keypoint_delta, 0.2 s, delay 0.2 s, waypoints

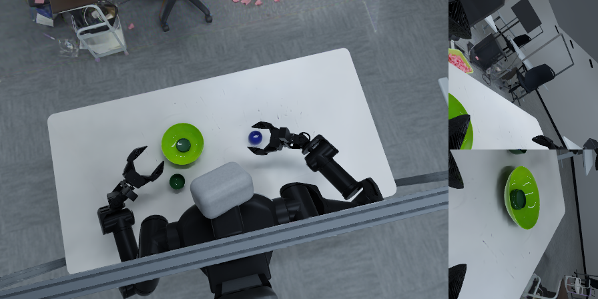R 105 1356 326, -89 41 21, 22 0 97, 92. L -287 1246 233, 63 7 77, 62 55 -56, 92. Camera 1477, 0 98 19, 100 0 0

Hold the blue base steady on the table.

R597526507493489498496489506 L536491492476515531486468499
